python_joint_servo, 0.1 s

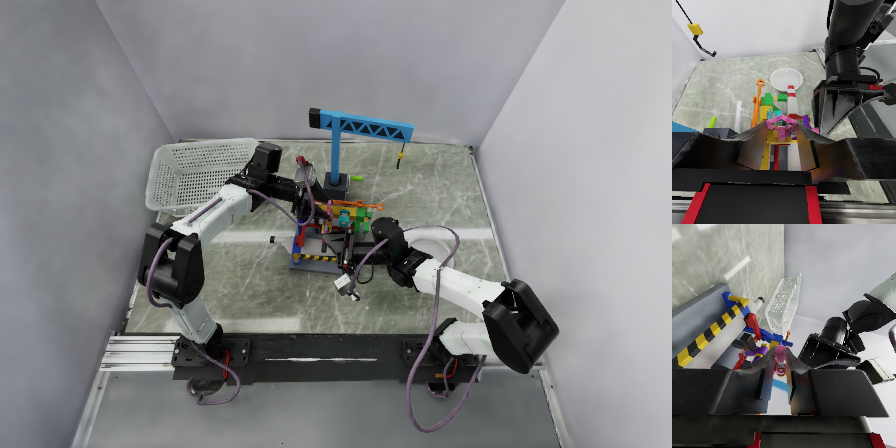R joints 40 74 35 16 -38 -107, 248 6 185, 15 94 -32, 1 32 95, 16. L joints -23 101 78 -17 70 38, 327 2 223, -13 -97 -21, -99 14 0, 45. Camera -150 -2 952, 50 -2 -86, 0 -100 2
right.servo_j([0.697, 1.300, 0.607, 0.285, -0.663, -1.870])
right.gripper.move(0.016)
left.servo_j([-0.404, 1.767, 1.367, -0.298, 1.227, 0.669])
left.gripper.move(0.045)

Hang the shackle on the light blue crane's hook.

right.servo_j([0.684, 1.312, 0.586, 0.363, -0.669, -1.854])
right.gripper.move(0.000)
left.gripper.move(0.000)
